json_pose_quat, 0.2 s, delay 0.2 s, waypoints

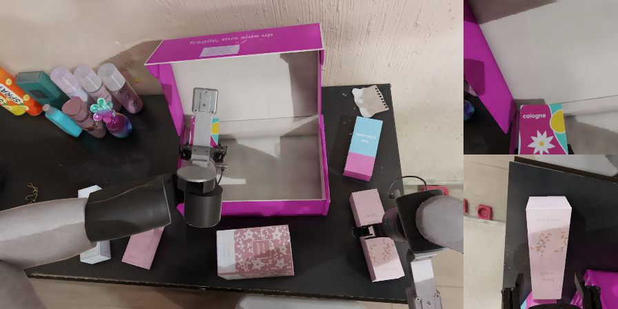R 331 -166 88, 20 4 -98, -20 98 0, 70. L 491 204 148, 66 23 -72, 4 -96 -28, 62. Camera 158 -18 838, 40 20 -89, 7 -98 -19
{"right": {"position": [0.331, -0.166, 0.088], "rotation": [0.103, -0.098, 0.990, 0.011], "gripper": 0.070}, "left": {"position": [0.491, 0.204, 0.148], "rotation": [0.138, -0.926, 0.033, -0.351], "gripper": 0.062}}

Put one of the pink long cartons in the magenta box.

{"right": {"position": [0.335, -0.165, 0.077], "rotation": [0.104, -0.100, 0.990, 0.010]}, "left": {"position": [0.487, 0.207, 0.140], "rotation": [0.138, -0.926, 0.033, -0.350], "gripper": 0.056}}
